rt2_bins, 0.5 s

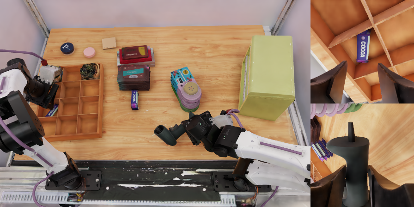R 186 -114 83, 70 16 -70, -58 -44 -68, 35. L 287 445 79, 29 -9 -95, -40 -92 -4, 49. Camera -187 -27 936, 48 3 -88, 1 -100 -3

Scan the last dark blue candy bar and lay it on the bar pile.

0 128 128 128 128 128 128 255 128 131 127 129 129 127 112
